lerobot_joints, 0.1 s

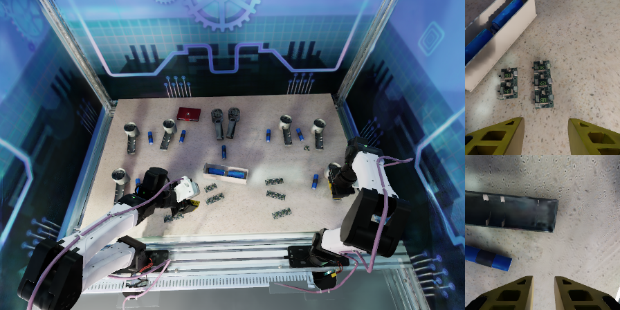R joints -23 80 54 -64 -1 69, 206 -385 85, 1 2 -100, -100 1 -1, 17. L joints -25 59 22 -11 32 34, 195 115 80, 27 -72 -64, -95 -32 -4, 35. Camera -147 -8 901, 54 -2 -84, -3 -100 0
{"right_j1.pos": -22.5, "right_j2.pos": 79.9, "right_j3.pos": 54.3, "right_j4.pos": -64.1, "right_j5.pos": -1.5, "right_j6.pos": 68.7, "right_grip.pos": 18, "left_j1.pos": -25.3, "left_j2.pos": 59.4, "left_j3.pos": 21.8, "left_j4.pos": -11.0, "left_j5.pos": 32.4, "left_j6.pos": 33.8, "left_grip.pos": 37}

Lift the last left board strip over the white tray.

{"right_j1.pos": -22.7, "right_j2.pos": 79.9, "right_j3.pos": 55.4, "right_j4.pos": -65.9, "right_j5.pos": -1.7, "right_j6.pos": 67.5, "right_grip.pos": 17, "left_j1.pos": -1.7, "left_j2.pos": 55.4, "left_j3.pos": 22.3, "left_j4.pos": -43.9, "left_j5.pos": 48.3, "left_j6.pos": 68.7, "left_grip.pos": 37}
